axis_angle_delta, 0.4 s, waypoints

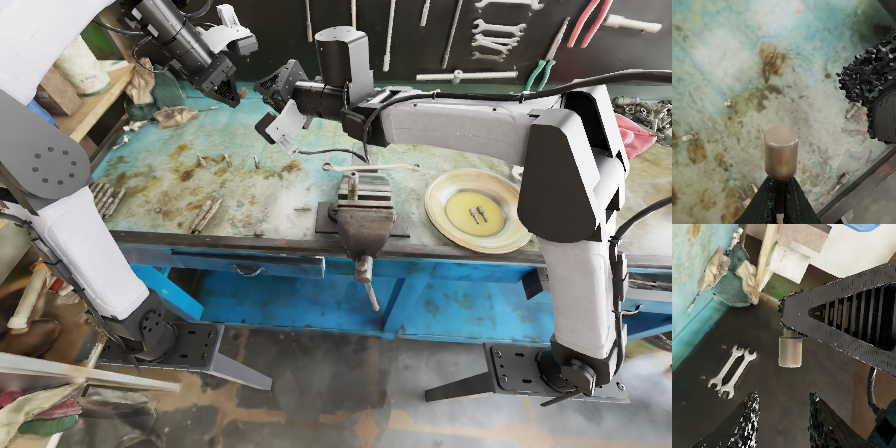R 401 178 273, 42 89 -15, -28 29 91, 27. L 392 240 262, 27 -26 -93, -69 -72 0, 6. Camera -87 2 563, 56 6 -83, 7 -100 -3

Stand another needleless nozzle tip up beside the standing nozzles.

right position: 0.0 0.0 0.0; rotation: -0.03 0.58 -0.81 0.7; gripper: 2.8
left position: 0.2 0.1 0.2; rotation: 0.06 -0.99 0.10 1.2; gripper: 0.0
